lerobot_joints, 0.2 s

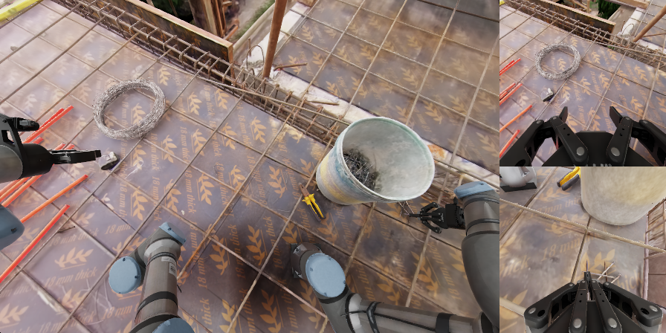R joints -153 -117 -97 -76 108 -144, 190 -835 60, 13 43 -89, 97 -23 3, 3. L joints -46 -53 -111 -85 70 42, 376 397 426, 48 -1 -88, -3 -100 0, 87. Camera 178 -109 886, 30 2 -95, -1 -100 -3
{"right_j1.pos": -153.4, "right_j2.pos": -117.3, "right_j3.pos": -96.9, "right_j4.pos": -76.0, "right_j5.pos": 107.8, "right_j6.pos": -144.2, "right_grip.pos": 4, "left_j1.pos": -45.5, "left_j2.pos": -53.2, "left_j3.pos": -111.0, "left_j4.pos": -85.2, "left_j5.pos": 69.8, "left_j6.pos": 42.5, "left_grip.pos": 99}

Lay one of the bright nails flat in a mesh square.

{"right_j1.pos": -150.1, "right_j2.pos": -107.8, "right_j3.pos": -95.9, "right_j4.pos": -85.1, "right_j5.pos": 102.0, "right_j6.pos": -129.6, "right_grip.pos": 0, "left_j1.pos": -45.5, "left_j2.pos": -53.2, "left_j3.pos": -111.0, "left_j4.pos": -85.2, "left_j5.pos": 69.8, "left_j6.pos": 42.5, "left_grip.pos": 100}
